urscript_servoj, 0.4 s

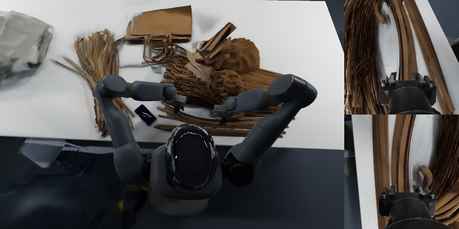R joints -114 -61 35 116 70 -16 -11, 338 -276 38, 1 1 -100, 100 -9 1, 51. L joints -43 -69 104 -96 -57 21 33, 391 -8 39, -11 -29 -95, -94 33 1, 51. Camera -22 38 1215, 33 2 -95, 1 -100 -2
servoj([-1.9878, -1.0597, 0.6119, 2.0224, 1.2155, -0.2821, -0.2003]) # right
rq_move(130) # right
servoj([-0.7498, -1.2074, 1.8138, -1.6811, -0.9959, 0.3621, 0.5731]) # left
rq_move(130) # left

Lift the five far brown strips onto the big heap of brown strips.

servoj([-2.0001, -1.0567, 0.6104, 2.0165, 1.2123, -0.2789, -0.1931]) # right
rq_move(131) # right
servoj([-0.7376, -1.2154, 1.8125, -1.6705, -0.9989, 0.3618, 0.5689]) # left
